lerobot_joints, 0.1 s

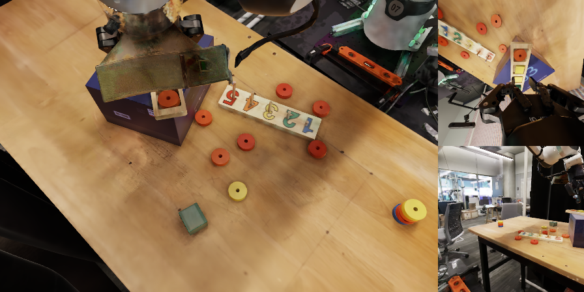R joints 4 34 -9 -71 -17 94 118, 673 -119 188, -18 -35 -92, 87 -49 1, 39. Camera 830 208 556, -30 -35 -89, -75 66 0
{"j1.pos": 3.9, "j2.pos": 33.8, "j3.pos": -8.5, "j4.pos": -70.7, "j5.pos": -17.3, "j6.pos": 94.0, "j7.pos": 118.2, "grip.pos": 47}

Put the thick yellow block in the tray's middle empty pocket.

{"j1.pos": 4.0, "j2.pos": 34.8, "j3.pos": -8.5, "j4.pos": -65.5, "j5.pos": -17.5, "j6.pos": 88.9, "j7.pos": 116.1, "grip.pos": 47}
